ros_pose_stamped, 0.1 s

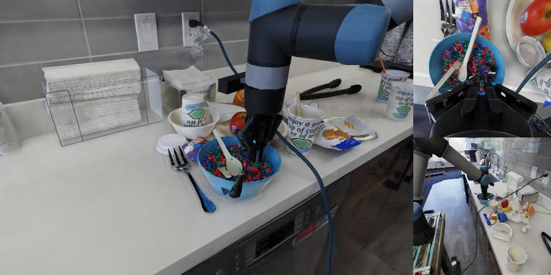R 510 330 68, 0 0 -100, 17 -99 0, 9. Camera 194 658 361, 73 -47 -50, -54 -84 0
pose: {position: {x: 0.5100, y: 0.3299, z: 0.0676}, orientation: {x: 0.996, y: 0.085, z: 0.001, w: 0.001}}
gripper: {position: 0.0086}

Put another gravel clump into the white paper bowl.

pose: {position: {x: 0.5101, y: 0.3299, z: 0.0726}, orientation: {x: 0.996, y: 0.085, z: 0.002, w: 0.001}}
gripper: {position: 0.0000}
